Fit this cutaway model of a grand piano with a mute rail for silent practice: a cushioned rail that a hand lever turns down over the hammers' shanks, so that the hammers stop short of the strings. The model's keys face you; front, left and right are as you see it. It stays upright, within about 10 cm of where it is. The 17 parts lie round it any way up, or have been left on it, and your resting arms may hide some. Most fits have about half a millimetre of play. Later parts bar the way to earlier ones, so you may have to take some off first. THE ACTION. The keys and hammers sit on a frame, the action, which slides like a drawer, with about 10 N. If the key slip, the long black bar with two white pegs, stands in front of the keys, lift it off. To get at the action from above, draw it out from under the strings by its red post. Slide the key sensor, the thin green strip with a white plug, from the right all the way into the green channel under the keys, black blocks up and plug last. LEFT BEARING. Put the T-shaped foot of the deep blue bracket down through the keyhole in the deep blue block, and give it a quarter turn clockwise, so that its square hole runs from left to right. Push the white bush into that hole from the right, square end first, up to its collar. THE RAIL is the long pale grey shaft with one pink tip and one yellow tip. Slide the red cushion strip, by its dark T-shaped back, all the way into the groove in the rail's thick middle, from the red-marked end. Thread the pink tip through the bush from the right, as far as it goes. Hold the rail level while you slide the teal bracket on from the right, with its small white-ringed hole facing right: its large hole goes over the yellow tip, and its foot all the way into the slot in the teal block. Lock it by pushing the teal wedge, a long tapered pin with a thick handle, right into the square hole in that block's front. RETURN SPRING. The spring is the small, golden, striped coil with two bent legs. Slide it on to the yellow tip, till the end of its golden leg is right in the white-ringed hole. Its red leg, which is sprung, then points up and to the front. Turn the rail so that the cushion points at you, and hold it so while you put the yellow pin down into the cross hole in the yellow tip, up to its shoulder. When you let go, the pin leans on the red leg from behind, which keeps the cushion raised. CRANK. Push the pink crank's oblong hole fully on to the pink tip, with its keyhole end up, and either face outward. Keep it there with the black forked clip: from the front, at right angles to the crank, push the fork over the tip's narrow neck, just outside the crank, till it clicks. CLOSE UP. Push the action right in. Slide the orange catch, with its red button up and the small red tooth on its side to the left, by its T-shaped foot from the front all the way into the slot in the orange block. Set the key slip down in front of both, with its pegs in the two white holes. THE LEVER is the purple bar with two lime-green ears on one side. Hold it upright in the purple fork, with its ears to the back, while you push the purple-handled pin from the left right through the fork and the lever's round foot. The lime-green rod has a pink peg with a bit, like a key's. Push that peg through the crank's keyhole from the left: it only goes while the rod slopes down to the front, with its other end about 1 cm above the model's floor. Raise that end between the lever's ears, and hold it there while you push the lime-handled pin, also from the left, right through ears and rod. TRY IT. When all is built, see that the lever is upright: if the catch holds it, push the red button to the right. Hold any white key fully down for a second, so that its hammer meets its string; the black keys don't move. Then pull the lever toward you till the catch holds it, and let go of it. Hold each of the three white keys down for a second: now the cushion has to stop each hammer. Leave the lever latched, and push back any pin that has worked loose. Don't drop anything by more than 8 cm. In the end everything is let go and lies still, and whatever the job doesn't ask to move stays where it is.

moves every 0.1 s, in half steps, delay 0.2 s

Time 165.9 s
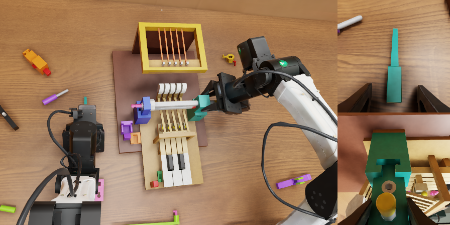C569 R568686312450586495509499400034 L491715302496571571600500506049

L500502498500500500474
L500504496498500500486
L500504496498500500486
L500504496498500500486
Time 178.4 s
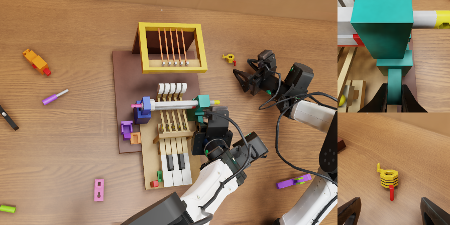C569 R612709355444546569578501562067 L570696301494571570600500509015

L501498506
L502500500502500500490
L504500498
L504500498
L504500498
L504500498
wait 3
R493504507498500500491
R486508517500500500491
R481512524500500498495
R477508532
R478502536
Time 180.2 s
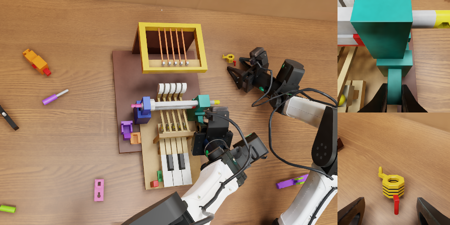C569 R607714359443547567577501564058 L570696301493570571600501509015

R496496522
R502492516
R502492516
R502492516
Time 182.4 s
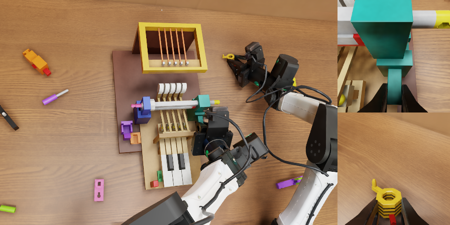C569 R605714363446548569578499562025 L570696301493570571600500509015

hold
hold
R498456498502500498490 L500500500500500500514
R496412498507500495490 L500500500500500500509
R484384480510498479490 L500500500500500500506
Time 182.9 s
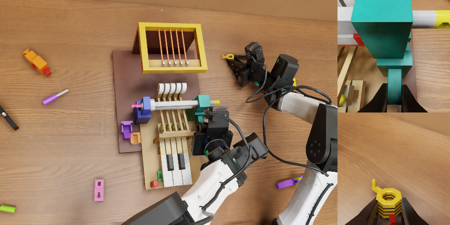C569 R605714363445548569578499563025 L570696301493570571600500509016

R473364469518494464490 L492504495
R459368449524488444490 L500470476500500500500
R456388437527486432490 L511436457500500498500
R466418420528484423490 L492402457500498496500
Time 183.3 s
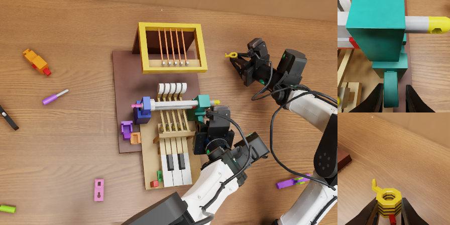C569 R602701358447553567575493565025 L571696301494570571600499509024

R477436411527482416490 L473374471503496490500
R492452403525480412490 L424394480499496492500
R501460398527478412490 L389430480490496497500
R513470393525478410490 L359470467481496504500
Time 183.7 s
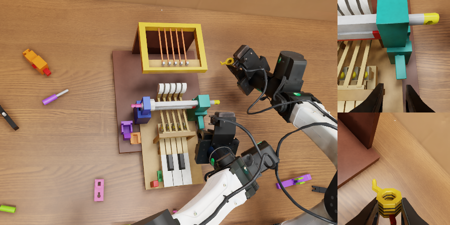C569 R593689344459563566558462572025 L569685293493572569600504507024

R520476387523476410490 L354498455477500510500
R519482391521476414490 L363510444475504507500
R517486397519478415490 L370512436475506505500
R501490430514486439490 L375520427476508503500
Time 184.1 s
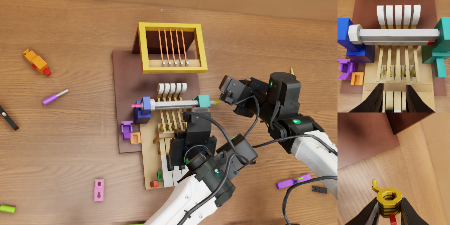C569 R590685325475570567523437574025 L548677289490577563599504511024

R490492461512496459490 L380530419474508501500
R490494485508504477490 L387542410474510501500
R491496487505508486490 L395550405474510499500
R503496492503510492490 L406560400474510499500
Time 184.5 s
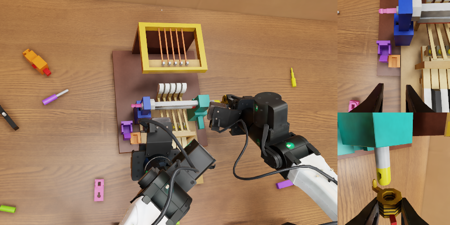C569 R585683314486571569494430571025 L524679277491585552599505510024

R508496497503510494490 L414568399474510497500
R510494499504510496490 L430586402474510495500
R508494501504508498490 L439598407475512493500
R508494499504508500490 L462598438480510496500
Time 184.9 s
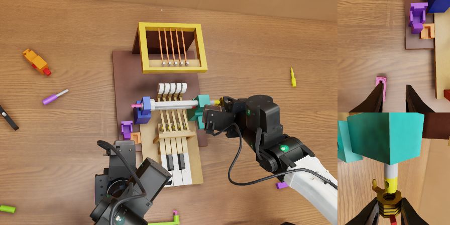C569 R584684313489571569492430571025 L509687263493590543600504508024

R508494499504508500490 L481590468484510498500
R506496499502508500490 L493572489490510499500
R504496498 L491564491490506501500
R504496498 L493546487490506503500
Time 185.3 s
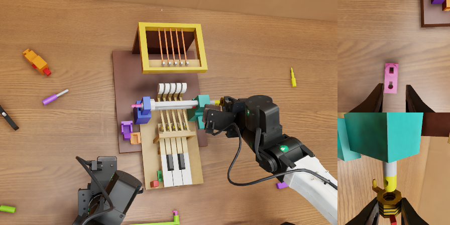C569 R585684314490571570494429571025 L505697258497592540600500505024

R502498498 L494532483490504503500
L494524483494502501500
L493520485
L492520485
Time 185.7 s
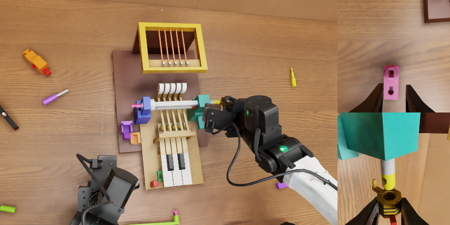C569 R585683314492570570495429570025 L505702259498592538600501503024

L492518485
L495514489
L499508494
L498504496
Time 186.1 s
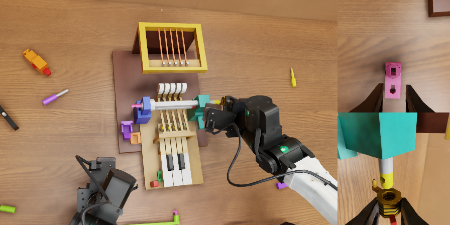C569 R585683314492570571495429570025 L504704257497593536600502503024

hold
hold
hold
hold
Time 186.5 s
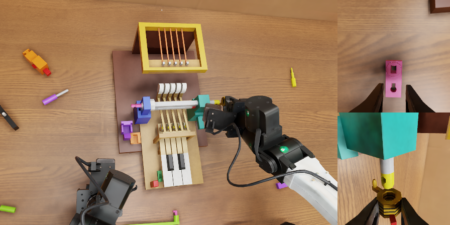C569 R585683314492570571495429570024 L504704257498593536600501503024

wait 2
R494500499
R488500499502498500490
R490500499
R490500501
R488496503
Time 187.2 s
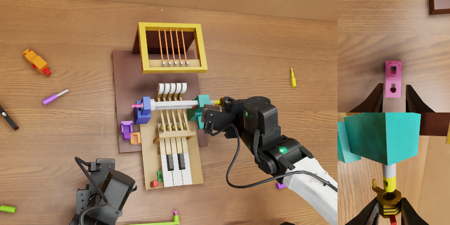C569 R584684313491571570494429570024 L504704257498593536600501503024

R492496503
R497496506
R499496508
R499496508
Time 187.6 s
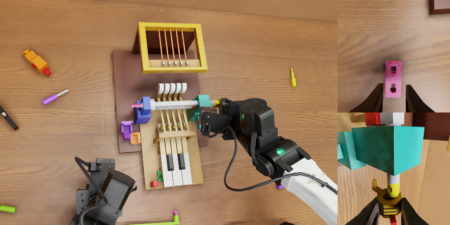C569 R582684312490570570494429570024 L504704257498593536600501503024

R499496508
R499496508
R499496508
R499498506
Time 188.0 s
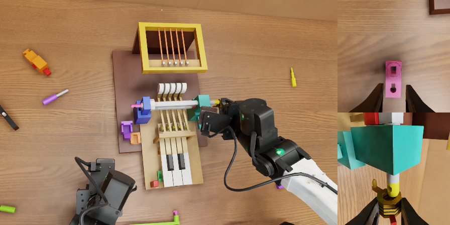C569 R583683312491570571494429570024 L504704257498593536600501503024

R497498506
R500500504
R498498504
R498496504
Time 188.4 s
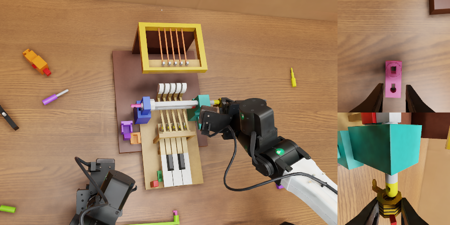C569 R583683312491570571495429570024 L504704257498593536600501503024

R500496504
R498494504
R498494504
hold
hold
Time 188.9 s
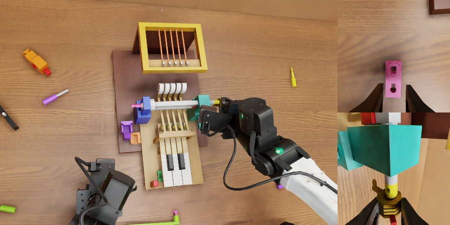C569 R582683313491570571495428570024 L504704257498593536600501503024

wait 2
R506500501
R512500501
R514500501
R510500501
R508500499
R506500499
R506500499
